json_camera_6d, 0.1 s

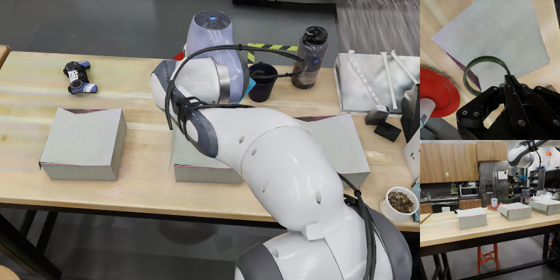R -38 -54 989, -12 51 85, -57 67 -48, 6. Camera 941, 0 -58 -81
{"arm": {"position": [-0.038, -0.054, 0.989], "rotation": [0.811, 0.547, -0.205, -0.571, 0.667, -0.478], "gripper": 0.006}}

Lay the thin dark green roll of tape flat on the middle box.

{"arm": {"position": [-0.020, -0.012, 0.990], "rotation": [0.817, 0.551, -0.168, -0.556, 0.676, -0.484], "gripper": 0.000}}
